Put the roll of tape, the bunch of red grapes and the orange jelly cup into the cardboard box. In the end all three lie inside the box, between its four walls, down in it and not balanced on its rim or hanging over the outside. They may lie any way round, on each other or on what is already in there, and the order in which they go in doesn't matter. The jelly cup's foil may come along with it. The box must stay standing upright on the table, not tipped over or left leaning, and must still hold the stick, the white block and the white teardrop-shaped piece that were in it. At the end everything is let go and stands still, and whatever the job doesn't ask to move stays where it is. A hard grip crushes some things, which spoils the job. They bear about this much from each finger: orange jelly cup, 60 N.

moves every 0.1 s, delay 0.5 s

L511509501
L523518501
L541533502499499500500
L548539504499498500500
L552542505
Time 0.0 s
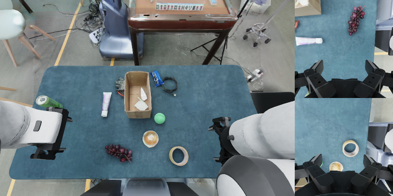C567 R561620259499600498498498400085e558534142 L436615268501600503497503400085e432534147

L552542505500498500500
L552542504
L552542504500498501500
L552541504500498500500
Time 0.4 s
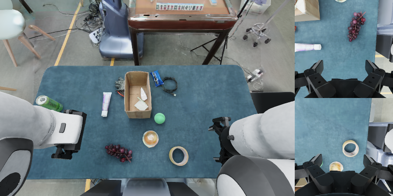C567 R561620259499600498498498400085e558534142 L447624267501600502497502400085e432532151

L553541505499498500500
L553541505
L553542505499498501500
L550539505
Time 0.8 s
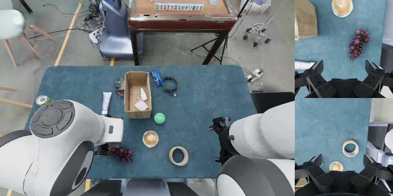C567 R561620259499600498498498400085e558534142 L469642268501600501500501400085e435528165

L547538505500498500500
L535528505
L525520503
L510507503
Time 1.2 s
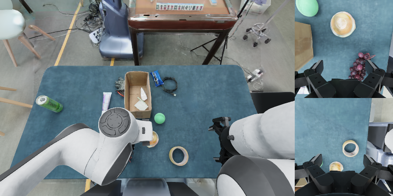C567 R561620259499600498498498400085e558534142 L493661269500600500502500400085e444527190

L503501502
hold
hold
hold
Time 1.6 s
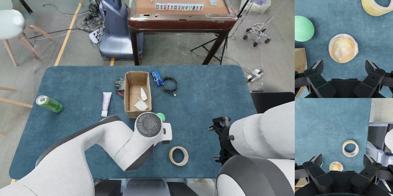C567 R561620259499600498498498400085e558534142 L508673270501600500504499400085e449531208

hold
L500513500
L500525500
L501536501
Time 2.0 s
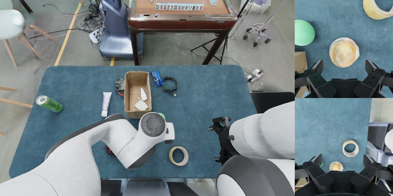C567 R561620259499600498498498400085e558534142 L509674270500600500504500400085e450532211

L502535502
L502525503
L502518502
L501509502500499500460
L500504502500499500460
L501501501500500500460
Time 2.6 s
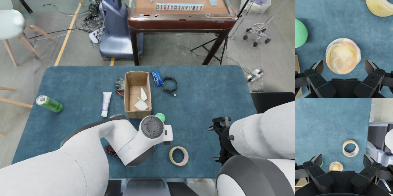C567 R561620259499600498498498400085e558534142 L509684270500600499504499400085e452535218

L501501500500500500460
L500503499500500500460
L500504500500500500460
L500504500500500500460
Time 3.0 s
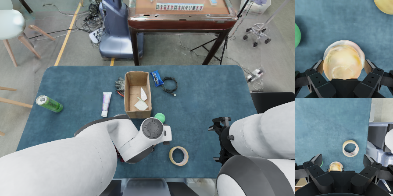C567 R561620259499600498498498400085e558534142 L509690270500600500504500400076e455539224

L500504500
L500490500
L500476500
L500451500
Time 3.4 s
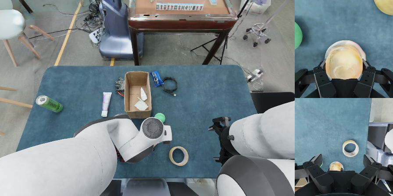C567 R561620259499600498498498400085e558534142 L509690271500600500504500400062e455539224

L499436499
L497432501
L496436506
L492441518496500499490
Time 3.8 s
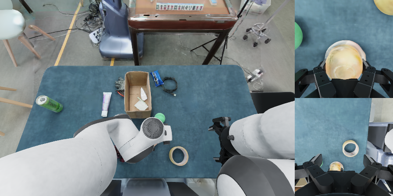C567 R561620259499600498498498400085e558534142 L510688271500600500504500400062e454538221

L491443527494500498490
L486453540493501497490
L483462548494501497490
L481482554493500497490
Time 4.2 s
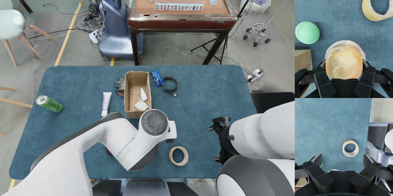C567 R561620259499600498498498400085e558534142 L509664272500600501504501400062e448529204

L482496558493500497490
L482505558494501498490
L482504556495501498490
L488500540497501499490
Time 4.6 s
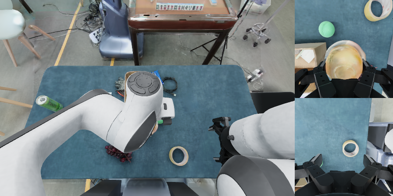C567 R561620259499600498498498400085e558534142 L504642285503600494504494400062e445528199

L492499528498501499490
L498499510
L500497503
L500497499
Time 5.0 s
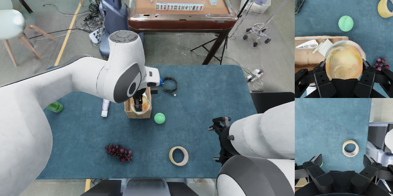C567 R561620259499600498498498400085e558534142 L496641308507599486504485401062e444533216

L500497499
L500497499
L500498499
hold
